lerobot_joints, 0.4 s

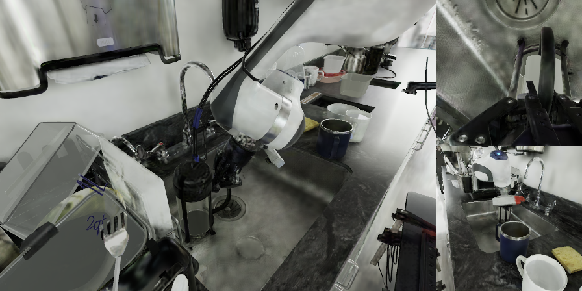R joints 20 30 -6 -119 78 167 -117, 631 137 -9, 38 30 -87, -81 57 -16, 14. Camera 310 518 441, 53 -66 -53, -80 -60 -4
{"j1.pos": 20.3, "j2.pos": 29.9, "j3.pos": -5.7, "j4.pos": -119.3, "j5.pos": 77.8, "j6.pos": 166.7, "j7.pos": -117.0, "grip.pos": 16}

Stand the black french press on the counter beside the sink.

{"j1.pos": 22.3, "j2.pos": 24.2, "j3.pos": -8.2, "j4.pos": -122.4, "j5.pos": 68.7, "j6.pos": 165.3, "j7.pos": -107.4, "grip.pos": 0}
